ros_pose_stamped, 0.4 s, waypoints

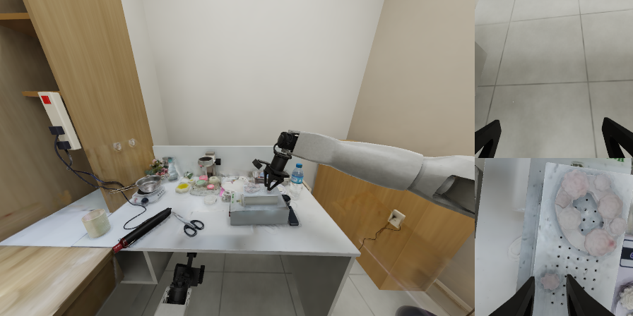R 655 -77 178, -4 32 -95, 99 15 1, 27. L 598 294 -266, 77 8 -63, -1 -99 -14, 89. Base. Camera 145 57 494, 94 0 -34, 0 -100 -1
right_pose: {position: {x: 0.6552, y: -0.0766, z: 0.1780}, orientation: {x: -0.643, y: -0.748, z: -0.111, w: 0.121}}
right_gripper: {position: 0.0274}
left_pose: {position: {x: 0.5979, y: 0.2938, z: -0.2662}, orientation: {x: -0.902, y: 0.036, z: -0.426, w: 0.060}}
left_gripper: {position: 0.0892}
base: {forward: 0.0000, left: 0.0000, turn_left: 0.000}

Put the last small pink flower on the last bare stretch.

right_pose: {position: {x: 0.6550, y: -0.0766, z: 0.1599}, orientation: {x: -0.644, y: -0.748, z: -0.109, w: 0.121}}
right_gripper: {position: 0.0287}
left_pose: {position: {x: 0.5980, y: 0.2938, z: -0.2660}, orientation: {x: -0.902, y: 0.036, z: -0.426, w: 0.060}}
